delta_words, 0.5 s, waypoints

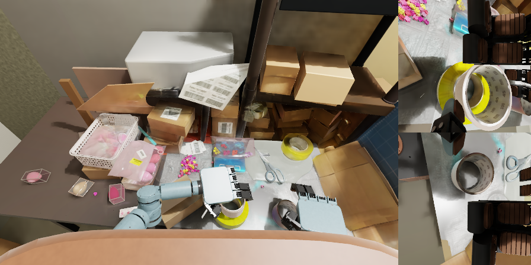R 315 658 217, 0 100 -1, -64 0 -77, 110, tips -76 -54 120, -109 -178 111, -84 -191 107, -14 -82 62, 5 -92 52. L 93 655 259, -3 99 13, 87 -3 50, 83, tips -69 67 111, -96 168 113, -70 176 111, -12 82 61, 8 92 53. Base. Camera 757, -1 75 66, 100 1 0

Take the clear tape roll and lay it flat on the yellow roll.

R right 0 tipaway 0 open 1t500500500i500501500l500500500 L down 19 away 1 tipnear 1 ccw 1 close 52i500500500m500501500l500500500 B500500500
